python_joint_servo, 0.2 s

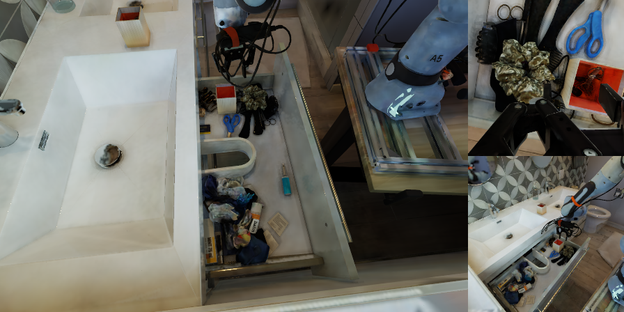R joints -47 30 33 -129 -8 144 61, 492 -70 -110, -12 24 -97, 94 35 -3, 51. Camera 473 512 435, 2 -45 -89, -100 -5 0
arm.servo_j([-0.813, 0.524, 0.571, -2.247, -0.137, 2.520, 1.068])
arm.gripper.move(0.051)

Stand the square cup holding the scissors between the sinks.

arm.servo_j([-0.719, 0.489, 0.525, -2.275, -0.378, 2.600, 0.917])
arm.gripper.move(0.058)
